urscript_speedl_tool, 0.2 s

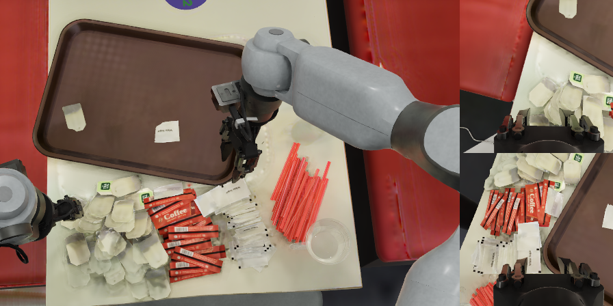R 0 1187 306, -21 92 -33, -37 24 90, 52. L -302 1181 208, 4 99 12, 94 -8 33, 49. Camera 1260, 0 96 27, 100 0 0

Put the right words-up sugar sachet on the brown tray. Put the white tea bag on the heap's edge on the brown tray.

speedl(in_tool([-0.023, -0.034, 0.009, 0.09, -0.01, -0.03]), a=5) # right
rq_move(104) # right
speedl(in_tool([-0.049, -0.009, 0.009, -0.01, 0.01, -0.01]), a=5) # left
rq_move(112) # left
